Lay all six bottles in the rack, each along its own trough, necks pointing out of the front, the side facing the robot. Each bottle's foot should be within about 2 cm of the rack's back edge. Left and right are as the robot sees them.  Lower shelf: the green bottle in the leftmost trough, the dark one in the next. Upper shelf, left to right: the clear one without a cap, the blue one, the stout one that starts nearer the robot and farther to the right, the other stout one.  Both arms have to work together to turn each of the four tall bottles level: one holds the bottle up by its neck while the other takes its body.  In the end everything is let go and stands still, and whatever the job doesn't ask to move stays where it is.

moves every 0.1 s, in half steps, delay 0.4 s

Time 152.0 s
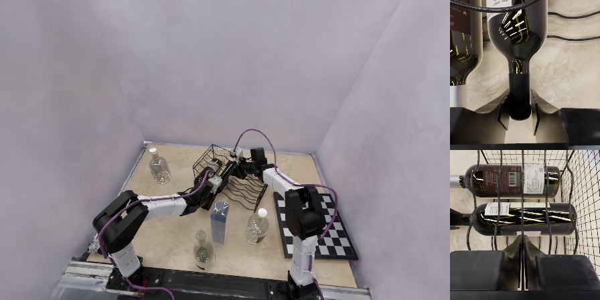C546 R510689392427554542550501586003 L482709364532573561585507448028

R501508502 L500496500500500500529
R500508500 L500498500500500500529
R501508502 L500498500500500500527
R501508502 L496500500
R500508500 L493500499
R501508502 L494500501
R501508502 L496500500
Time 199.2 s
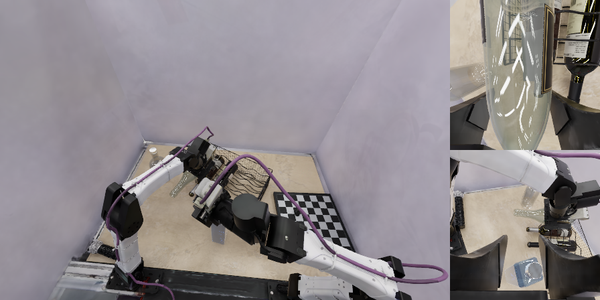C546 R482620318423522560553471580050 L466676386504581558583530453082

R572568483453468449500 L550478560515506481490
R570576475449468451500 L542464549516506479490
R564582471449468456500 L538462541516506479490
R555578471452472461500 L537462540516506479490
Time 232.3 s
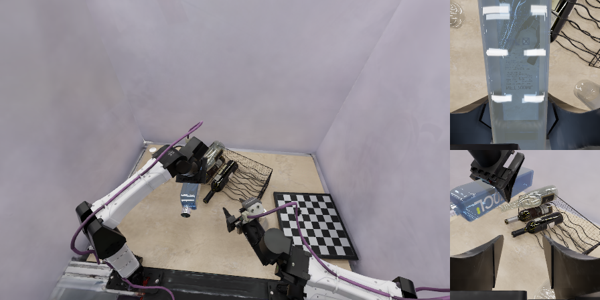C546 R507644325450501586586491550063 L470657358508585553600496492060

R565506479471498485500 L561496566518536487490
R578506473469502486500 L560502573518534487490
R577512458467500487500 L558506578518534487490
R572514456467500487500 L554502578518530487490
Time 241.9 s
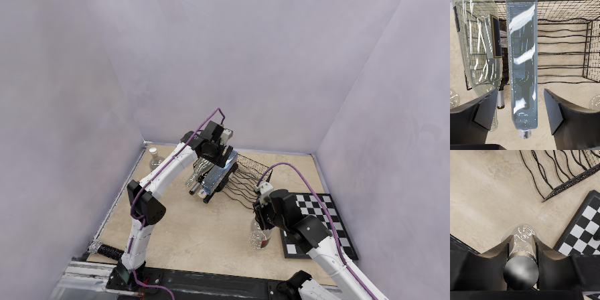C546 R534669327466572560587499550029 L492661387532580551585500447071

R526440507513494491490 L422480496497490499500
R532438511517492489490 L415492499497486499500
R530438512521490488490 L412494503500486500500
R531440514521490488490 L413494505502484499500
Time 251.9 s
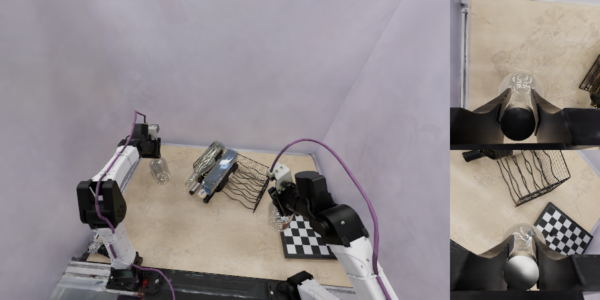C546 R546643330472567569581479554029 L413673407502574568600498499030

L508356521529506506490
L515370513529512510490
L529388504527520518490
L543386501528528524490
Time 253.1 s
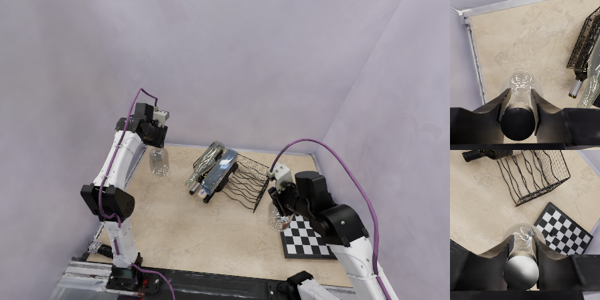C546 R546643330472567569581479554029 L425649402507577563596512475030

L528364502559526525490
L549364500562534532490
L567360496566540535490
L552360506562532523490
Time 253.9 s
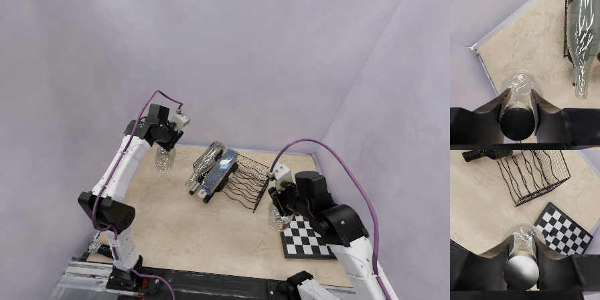C546 R546643330472567569581479554029 L442641395514572568578534447030

L548350508575528517490
L526354516569518509490
L536352514574522510490
L521354516568514507490
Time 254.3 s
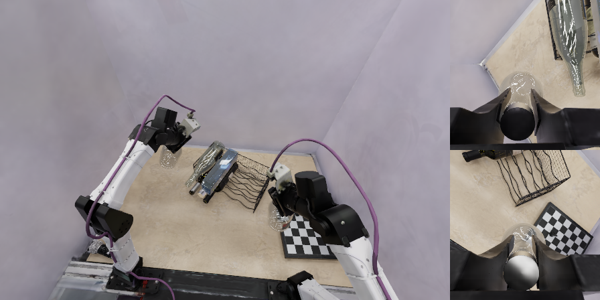C546 R546643330472567569581479554029 L450638393519568570564546438030

L538350510575522508490
L526348512571516503490
L512350516568510498490
L497348521564502493490
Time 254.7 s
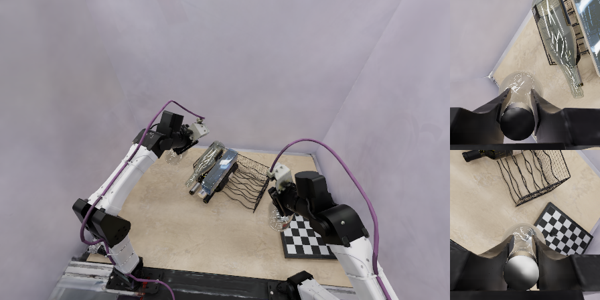C546 R546643330472567569581479554029 L457637391525565572552554434030

L489352523563498492490
L488356521560498491490
L513350514567510496490
L513350514567508496490
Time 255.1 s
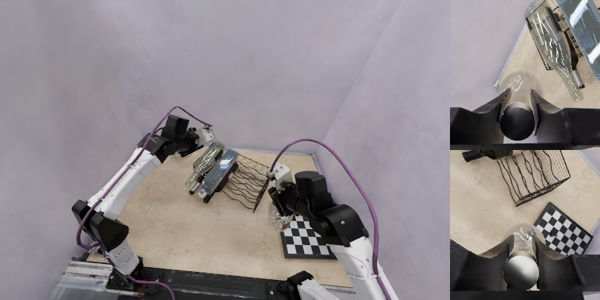C546 R546643330472567569581479554029 L463636389529562572543559432030

L544352508572520498490
L573364504572530498490
L594378501573538500490
L606380497575542499490
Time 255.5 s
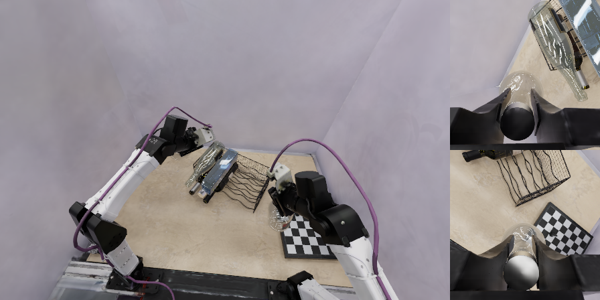C546 R546643330472567569581479554029 L463633389529559575540564434030

L580378505567532492490
L581368503572532487490
L555358507566522481490
L538358510563516478490
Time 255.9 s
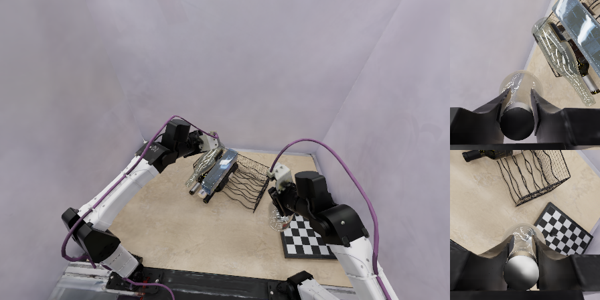C546 R546643330472567569581479554029 L471630386536551578526574439030

L554358500565524479490
L547358501563520478490
L542360499560518477490
L534358501554514474490
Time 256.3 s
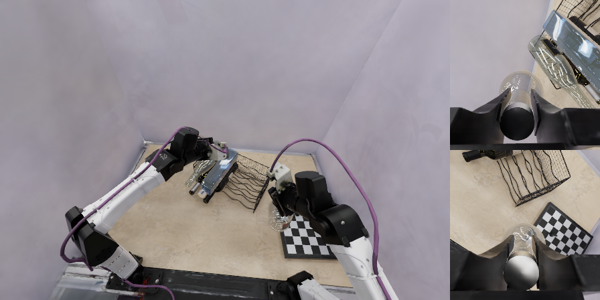C546 R546643330472567569581479554029 L480632384544547576514580442030

L523358506551512473490
L546364498558520474490
L573370485566532476490
L573372485566530475490
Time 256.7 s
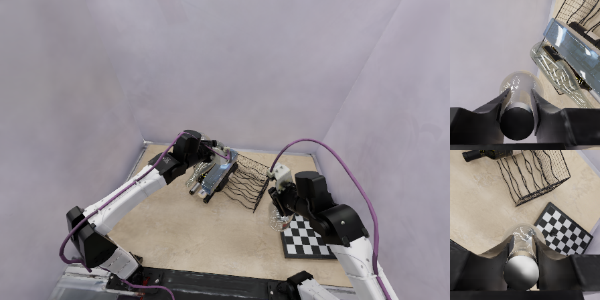C546 R546643330472567569581479554029 L483632383548544576509583446030

L590384478567536474490
L596390478567540474490
L581390483566534472490
L582392477566536472490
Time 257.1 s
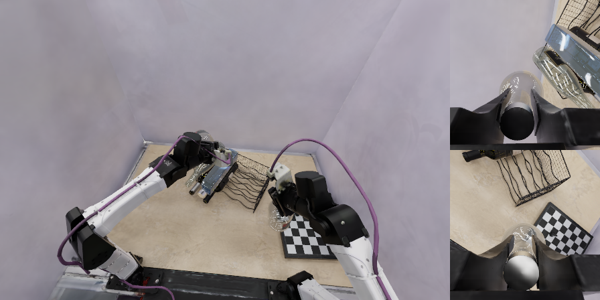C546 R546643330472567569581479554029 L487632382553540575505587451030

L588392475567538469490
L584390477569536468490
L588400470568538467490
L592410469568540467490
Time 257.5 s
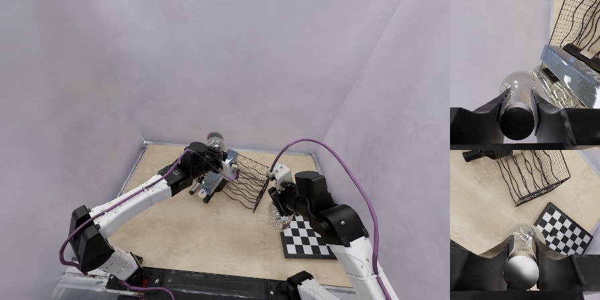C546 R546643330472567569581479554029 L498637378564535569496591458030

L588416470566538467490
L589428468565538468490
L586436462565540468490
L579430461564538467490
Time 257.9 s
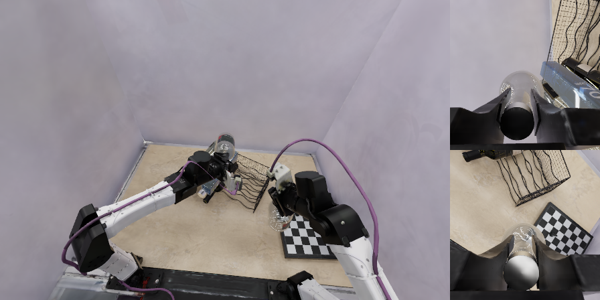C546 R546643330472567569581479554029 L506640373573529562490594468030

L576432456565540464490
L575430452566540461490
L567418454565538459490
L563422451564538458490
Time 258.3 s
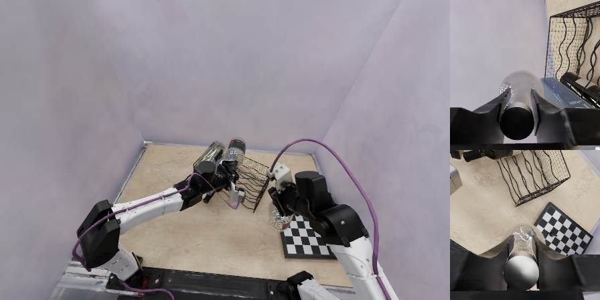C546 R546643330472567569581479554029 L515649369581525553484596478030

L559424449566538457490
L549414454563532456490
L544424454561530457490
L541432451560530455490
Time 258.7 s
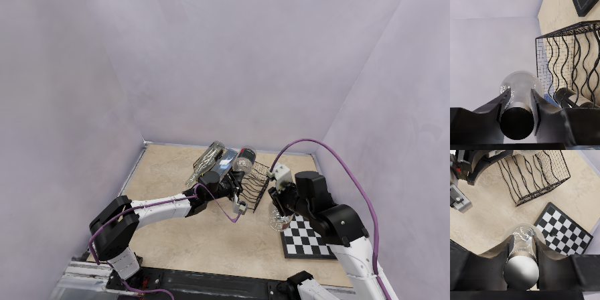C546 R546643330472567569581479554029 L523660364588524542480597487030

L532436460558526454490
L524438468553520454490
L516418474549516454490
L512418479542512457490
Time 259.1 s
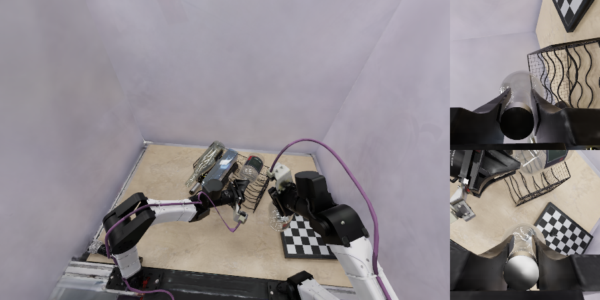C546 R546643330472567569581479554029 L528670360592521533479598495030

L509422482536512460490
L509428482535512463490
L508428480533512464490
L506432481531510467490
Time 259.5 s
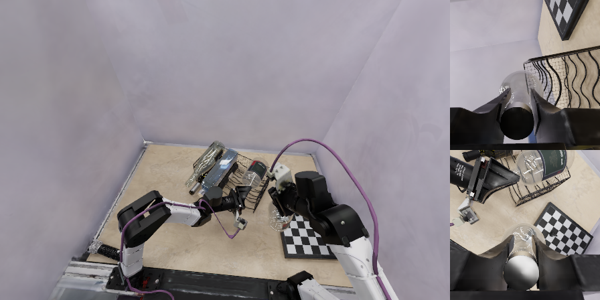C546 R546643330472567569581479554029 L531676358594517529482598503030

L505436482529510468490
L505440482527510469490
L506444484527510469490
L506448484526510472490
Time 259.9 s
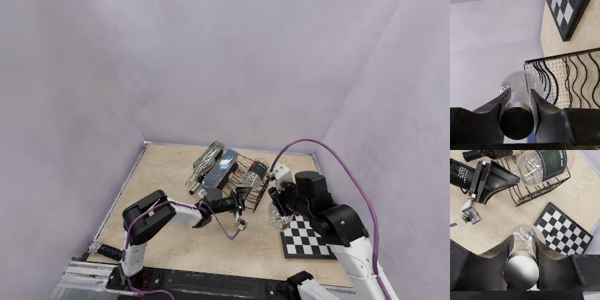C546 R546643330472567569581479554029 L531678358595513529485599506030

L505452482524510472490
L505450482523510473490
L503448483523508473490
L503446483523508473490
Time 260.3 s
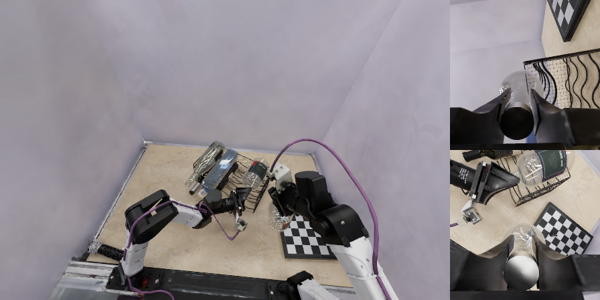C546 R546643330472567569581479554029 L531679358595511529486599507030

L501446484521508474490
L502444486521508474490
L502444486521508474490
L501442488521506474490
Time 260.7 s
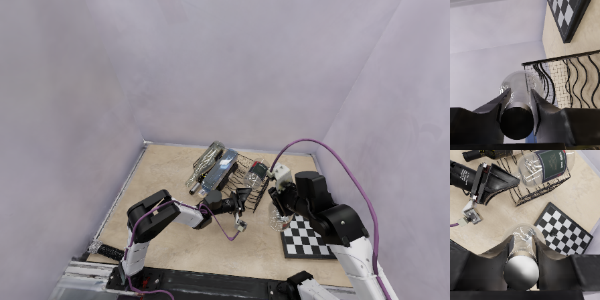C546 R546643330472567569581479554029 L532679357595511528487599508030

L499440489522504476490
L497436495520502477490
L496434497520500477490
L499434498518500478490
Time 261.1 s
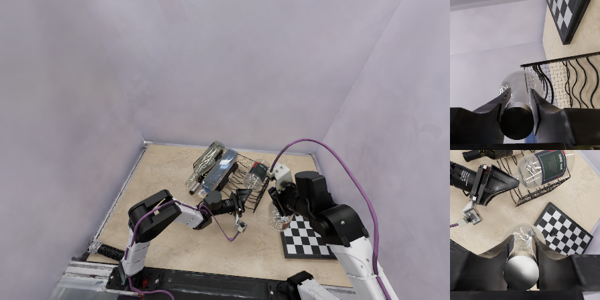C546 R546643330472567569581479554029 L532680357596510526488599508030

L499436498518500478490
L499436498518500478490
L500500500500500500490
L500500500
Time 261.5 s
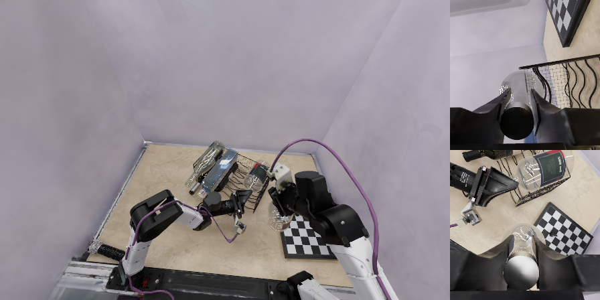C546 R546643330472567569581479554029 L532681356596509525489599509030

hold
L500494500
L500496500
L500496500
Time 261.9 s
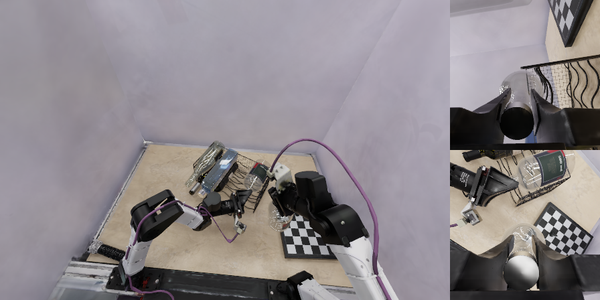C546 R546643330472567569581479554029 L532680356597507525490599510030

L500496500
L500496500
L500496500
L500496500
L500496500
L500496500
L500496500
L500496500
L500496500
L500496500
L500496500
L500496500
L500496500
L500496500
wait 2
L500502500
L500508500
L500514500
L500518500
L500518500502500499528
L500518500502500499528
L500518500502500499527
L499550503488500508500
L500564504481500511500
L500570504478500515500
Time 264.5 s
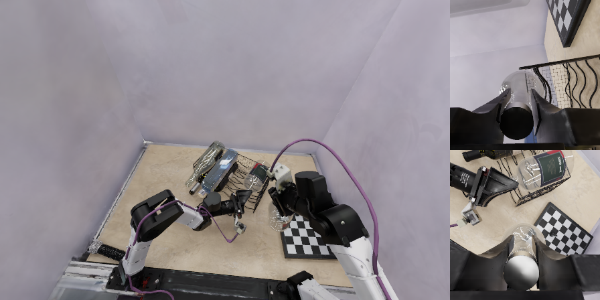C546 R546643330472567569581479554029 L532679355597505525492599513043

L500568504480500514500
L499560503480500514500
L501548502484500512500
L500538500487500509500
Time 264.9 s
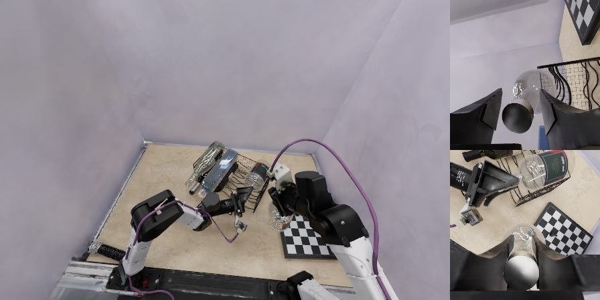C546 R546643330472567569581479554029 L532674355597499524496598520058

L500538500487500511500
L492536497489500510500
L484534494491500509500
L466528485493500508500
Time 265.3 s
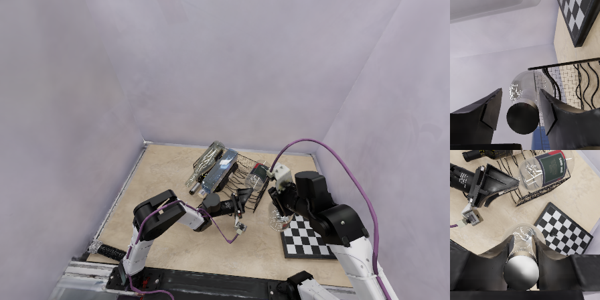C546 R546643330472567569581479554029 L533678355597501524495598517058

L448526476495500507500
L434508470497498504514
L426476467502500499514
L428472462502500499510
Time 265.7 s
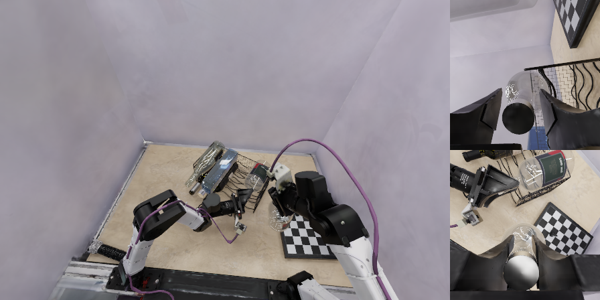C546 R546643330472567569581479554029 L533679355597503524494599514058

L440460460505502496500
L456460459506502495500
L468466467506504495500
L474472470505504496500
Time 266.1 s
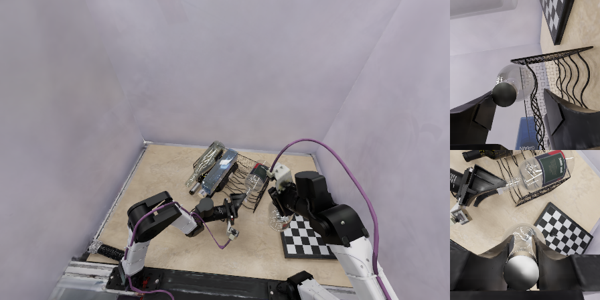C546 R546643330472567569581479554029 L523685351596509525488599509072

L478476473505502496500
L481476471505504496500
L482476473505502496500
L481476476505502496500
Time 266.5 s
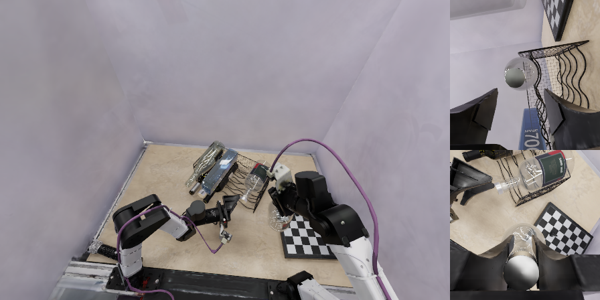C546 R546643330472567569581479554029 L517681347596508526489599509072

L483476475
L482478473
L487480478
L491484482
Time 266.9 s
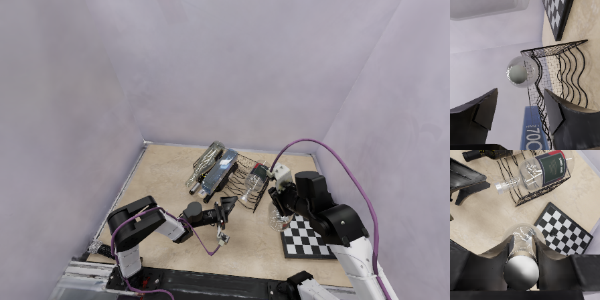C546 R546643330472567569581479554029 L514680345596508526489599510072

L494488487
L494488487
L494488487
L494490487
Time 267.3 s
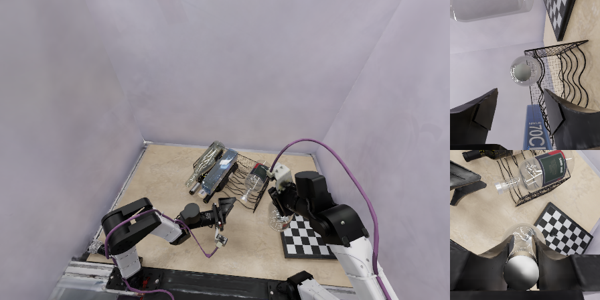C546 R546643330472567569581479554029 L513679343596507525490599510072

L497490488
L498492492
L499496498
hold
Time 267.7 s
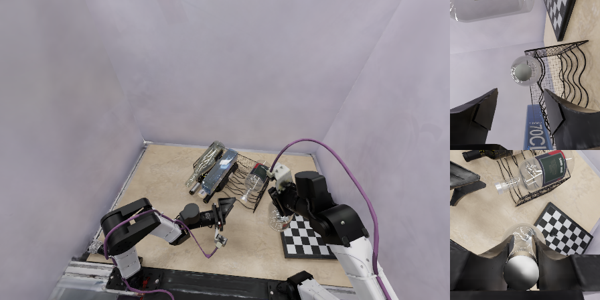C546 R546643330472567569581479554029 L512678342597507525490599510072

hold
hold
hold
hold
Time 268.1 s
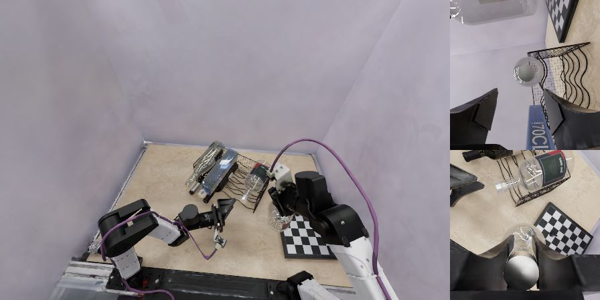C546 R546643330472567569581479554029 L512677341597506524491599511072

R504494507507500496490 L483480493
R507486514512498492490 L466460485501502497500
R510478524519496484490 L447442483502502495500
R511468532527496478490 L438436486502502495500
R511464537530496479490 L443460492497502499500
R510458544533496477490 L441478498493502504500
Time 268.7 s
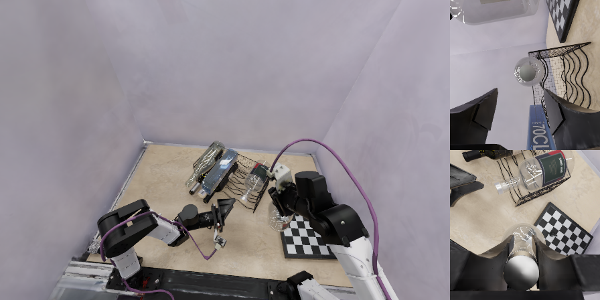C546 R546643330472567569581478554029 L511676340597505524492599512072

R511454546535496476490 L441488502491502504500
R513450549538496473490 L435494507490502507500
R511448550540496472490 L430496516490500507500
R511446555541496471490 L430500521490500507500
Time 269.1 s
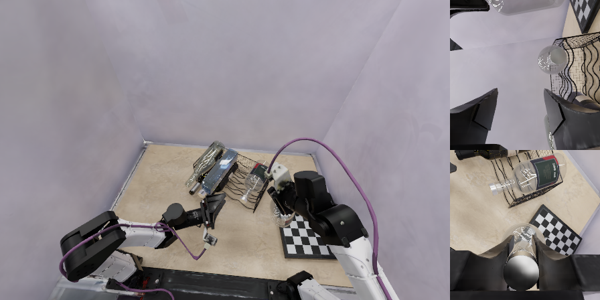C546 R547642332475565572578469555029 L501661338596496526499598518072

R511444555541498469490 L431508527489500510500
R509452547534498474490 L455522517486504512500
R508448547536500473490 L456524519486504512500
R509446549539500474490 L452522521485502510500
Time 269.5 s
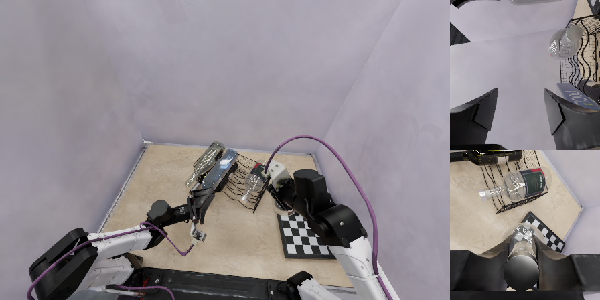C546 R548638336478558578573456553029 L489653340595492529501598522072

R506440553541500471490 L435514532487498509500
R508444547537500475490 L451512526487498506500
R506438548539502474490 L453508523487500506500
R503432552542500473490 L451506526487500506500
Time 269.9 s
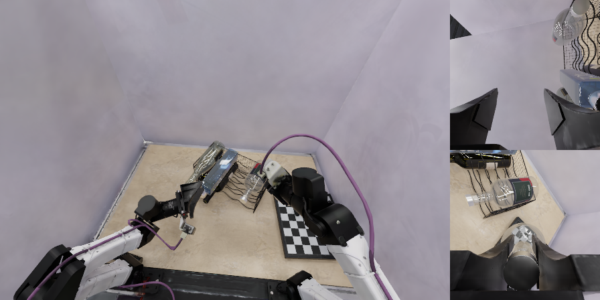C546 R548635340481552583566444550029 L479650344594493532499597523072

R501430553545500469490 L438500533490498507500
R494422561551500464490 L430492539492494506500
R490414565556500459490 L434484534494498505500
R480408568561498457490 L460488522493502504500
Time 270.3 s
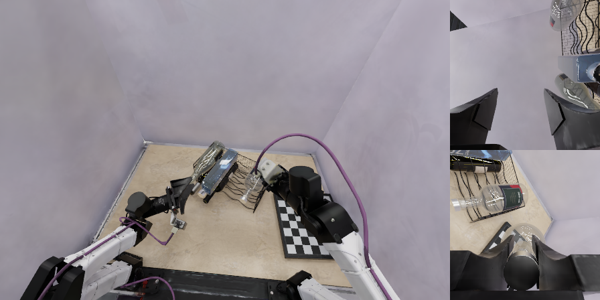C546 R547632344482546587560434546029 L469650349593495537496597522072

R473404569563498456490 L482494513492504502500
R465408566565496455490 L503502505489508501500
R457410563565496455490 L507502505489506501500
R446422558565496455490 L504500509489504501500
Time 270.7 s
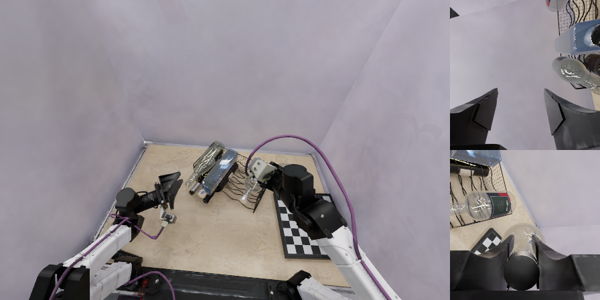C546 R545629351484537592548422540029 L457649354590497544492597522072

R439428552564494458490 L503500510491504500500
R433440544563494460490 L504498507493504499500
R433446537560492464490 L503504505494502501500
R454438525554496474490 L500508504
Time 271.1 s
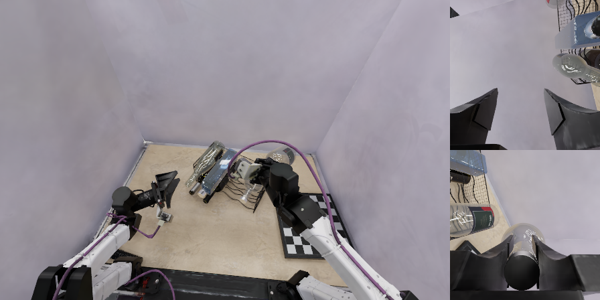C546 R537627360483524596529408528029 L455649354590498544492597521072

R457442517551496477490 L499502503
R456448510550496480490
R458450505549498483490
R451470504545496483490
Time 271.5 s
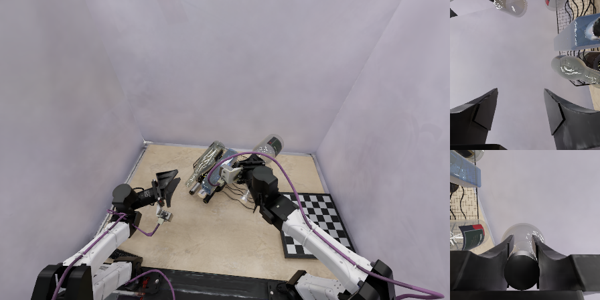C546 R525632368478514597509402516029 L456648355591499542492598519072

R447482501542494482490
R455478500541494484490
R458484496539494485490
R459486493540494487490
